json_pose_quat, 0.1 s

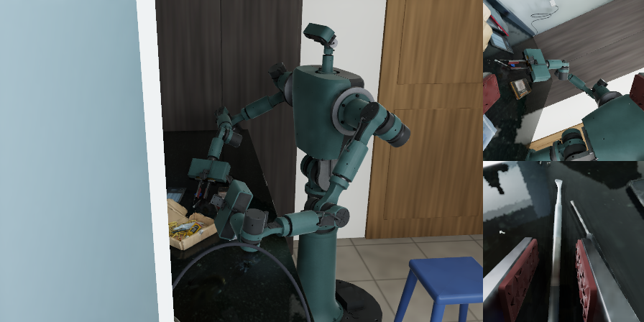R 456 -109 16, 46 56 -69, 77 -64 -1, 23. L 498 296 202, -7 -99 10, -37 12 92, 85. Camera 945 1678 831, -32 -88 -34, -94 34 0
{"right": {"position": [0.456, -0.109, 0.016], "rotation": [0.168, -0.834, -0.388, -0.355], "gripper": 0.023}, "left": {"position": [0.498, 0.296, 0.202], "rotation": [0.733, 0.653, -0.153, 0.115], "gripper": 0.085}}

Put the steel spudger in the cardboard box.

{"right": {"position": [0.456, -0.110, 0.014], "rotation": [0.169, -0.833, -0.390, -0.355], "gripper": 0.022}, "left": {"gripper": 0.086}}
